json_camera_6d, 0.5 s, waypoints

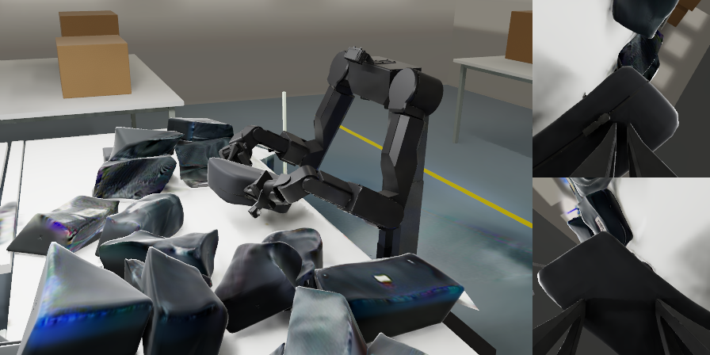R -113 -21 1906, -17 58 -80, 51 74 43, 68. L -54 40 1752, -72 5 69, -50 -72 -47, 10. Camera 790, 0 -94 -34
{"right": {"position": [-0.113, -0.021, 1.906], "rotation": [-0.844, 0.332, 0.421, 0.508, 0.744, 0.434], "gripper": 0.068}, "left": {"position": [-0.054, 0.040, 1.752], "rotation": [-0.478, 0.688, -0.545, -0.504, -0.724, -0.471], "gripper": 0.010}}

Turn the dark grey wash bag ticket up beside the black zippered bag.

{"right": {"position": [-0.080, -0.065, 1.891], "rotation": [-0.997, 0.082, 0.003, 0.078, 0.926, 0.369], "gripper": 0.068}, "left": {"position": [-0.027, -0.012, 1.756], "rotation": [-0.780, 0.292, -0.554, -0.087, -0.927, -0.366], "gripper": 0.010}}
